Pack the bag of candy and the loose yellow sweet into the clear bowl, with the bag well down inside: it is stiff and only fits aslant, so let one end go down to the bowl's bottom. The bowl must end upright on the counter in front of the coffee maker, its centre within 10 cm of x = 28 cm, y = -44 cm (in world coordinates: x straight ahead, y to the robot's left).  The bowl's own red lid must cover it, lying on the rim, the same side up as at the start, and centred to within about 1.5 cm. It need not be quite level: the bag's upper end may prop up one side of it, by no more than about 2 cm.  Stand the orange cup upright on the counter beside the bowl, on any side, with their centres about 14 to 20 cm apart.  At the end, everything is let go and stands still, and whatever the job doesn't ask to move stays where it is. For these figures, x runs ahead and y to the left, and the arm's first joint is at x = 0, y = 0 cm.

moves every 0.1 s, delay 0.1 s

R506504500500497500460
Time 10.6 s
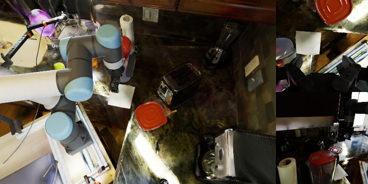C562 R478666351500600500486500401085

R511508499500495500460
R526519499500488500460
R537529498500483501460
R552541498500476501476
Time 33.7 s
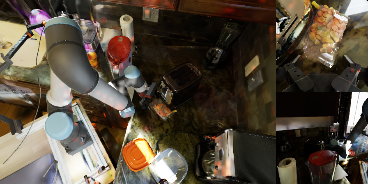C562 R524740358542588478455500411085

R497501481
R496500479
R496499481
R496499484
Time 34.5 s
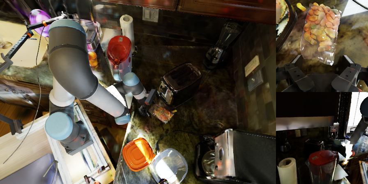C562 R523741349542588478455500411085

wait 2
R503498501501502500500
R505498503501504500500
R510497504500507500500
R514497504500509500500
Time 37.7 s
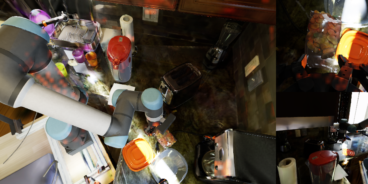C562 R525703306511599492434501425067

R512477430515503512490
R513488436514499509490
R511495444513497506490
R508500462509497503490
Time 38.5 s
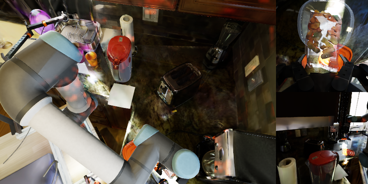C562 R530697273494598516432508427067

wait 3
R501506500
R501512500
R501528499
R501540499
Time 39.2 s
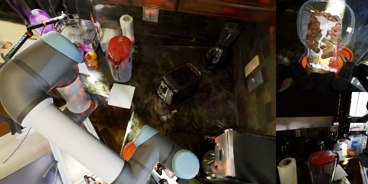C562 R531699273494598516432508427067

R501548500500501500490
R501547500
R500536500
R499526500
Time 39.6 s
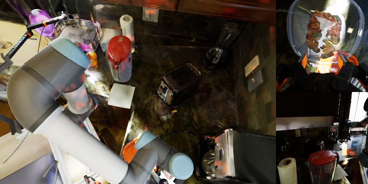C562 R531714273495599516432508427066

R499515501
R499512501
R499507501
R499504501
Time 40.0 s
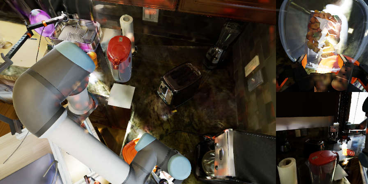C562 R531720273494599516432508427066

R499502501
hold
hold
R500500500501500500515
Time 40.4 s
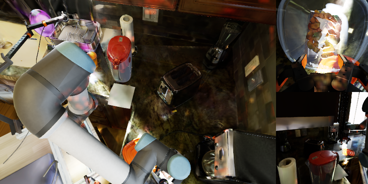C562 R531721273494598516432508427066

R500500500500500500515
R500500500500500500515
R500500500500500500507
hold
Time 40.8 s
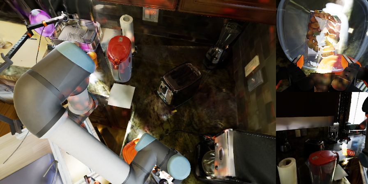C562 R531721273494598516432508427081

hold
hold
hold
R500492499
R500486499
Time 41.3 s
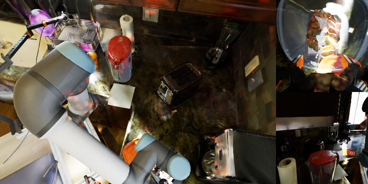C562 R531721273494598517432509427082

R502473503500501500463
R504465507500502500463
R511471522499506501464
R516485534499510501480
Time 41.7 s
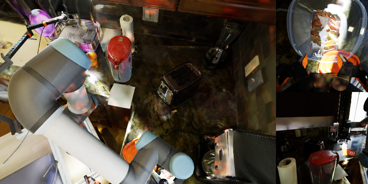C562 R532712275494598517430508429057

R525499553499515502500
R529505562500517502500
R533508571500519503500
R533509571500519503500
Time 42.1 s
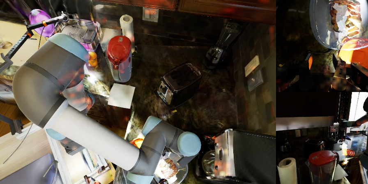C562 R541711293494598518418506442045

R534510572499519503500
R534511572499519503500
R530516572499516503500
R527520571500512502500
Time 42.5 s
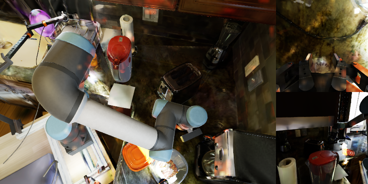C562 R553715319495598518407502463045

R520524560500506501500
R516524550500503500500
R508522530
R504519517
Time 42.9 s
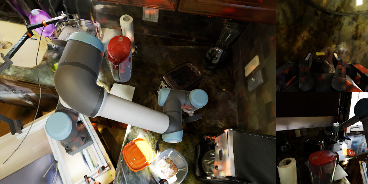C562 R560723340495598518404500471045

R500511505
R499506502
R499502501
hold
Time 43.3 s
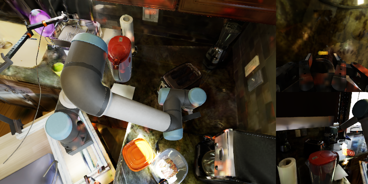C562 R560727342495598518404500471045

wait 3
R499505503
R498510505500499500500
R496520508
R496526510500498500500
R496525508
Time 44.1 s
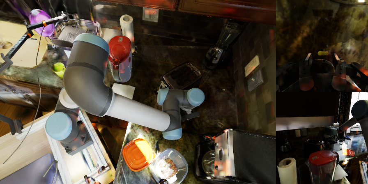C562 R560731344495598518404501471045

R498519505
R499511502
R499508501
R499504500500500501460
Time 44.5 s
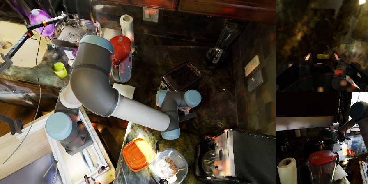C562 R559738346495598518405501470045

R499502500500500500460
R500500500500500500460
R500500500500500500472
R500499500500500500472
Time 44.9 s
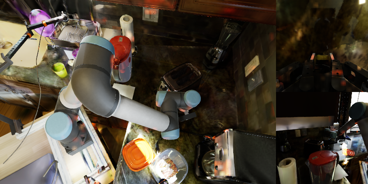C562 R559739346495598518405500470027

R500499500500500500473
hold
hold
hold
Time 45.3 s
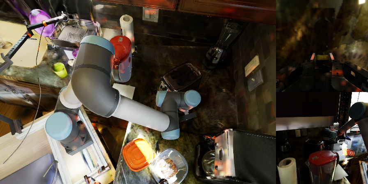C562 R559739346494598518405500470027

R501493498
R501487495
R499474483
R497464473
R494455455
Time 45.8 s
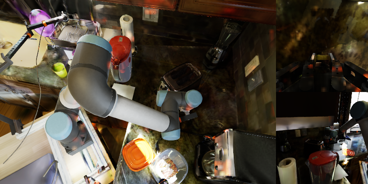C562 R558733343494598518405500470027

R491454445499499499490
R488459434496496497490
R487464432494493496490
R486475427490490495490
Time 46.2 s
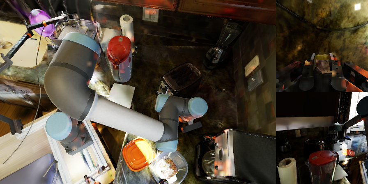C562 R555718323496599515406501467027

R487481425488488494490
R486491422485485492490
R487494422484483491490
R487498422484483490490
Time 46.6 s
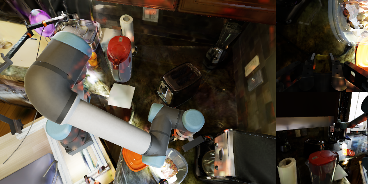C562 R550712296503600500412502452027

R487499422484483491490
R488500431488488493490
R489501439491492496490
R492501459496497498490
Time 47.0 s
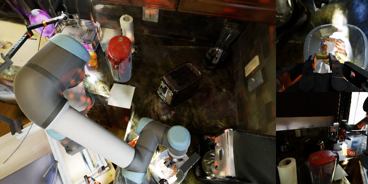C562 R546712269514598484423501436027

R494501472
R497501488
R499501494
hold
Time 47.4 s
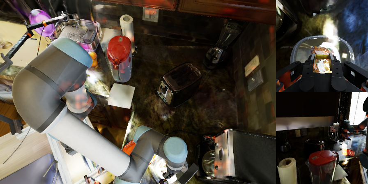C562 R544712260516597482424500435027

hold
R501505498
R502509497
R504521496
R505530494
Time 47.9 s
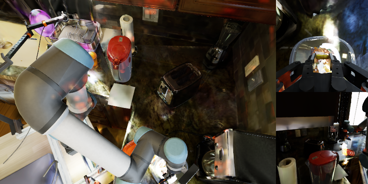C562 R545714260516597481424500435027

R505536494
R505535494
R503526496
R502519497
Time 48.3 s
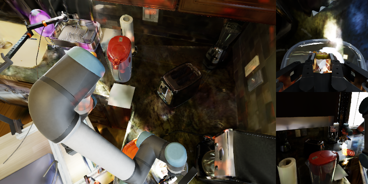C562 R547725258516597481424500435027

R500509498
R499505499
R498501500
R499501500
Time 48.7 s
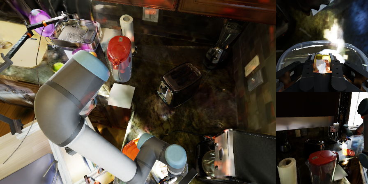C562 R547728257516597481424500435027

hold
R499500500500499500514
R499500500500499500513
R500500500500499500513
R500500500500500500507
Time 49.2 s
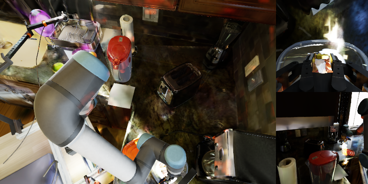C562 R547729257516597482425500434036

R500500500
hold
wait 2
R499493501
R498487502
